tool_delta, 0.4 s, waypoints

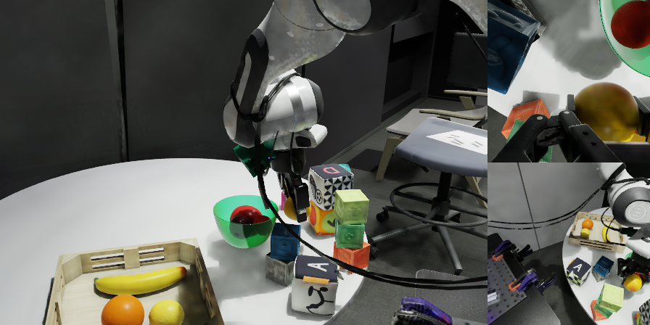R 118 476 956, 20 98 5, -25 0 97, 57. Camera 570, 0 35 94, 100 0 0

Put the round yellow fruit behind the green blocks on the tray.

R586476422501506504460
